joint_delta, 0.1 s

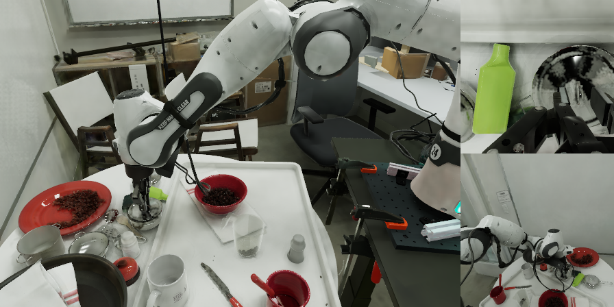R joints -2 76 -4 -60 7 139 -11, 754 -57 59, 6 0 -100, -8 100 0, 26. Camera 434 572 638, 9 -85 -52, -99 -10 0

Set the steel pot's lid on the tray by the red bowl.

R500495501493501499500497
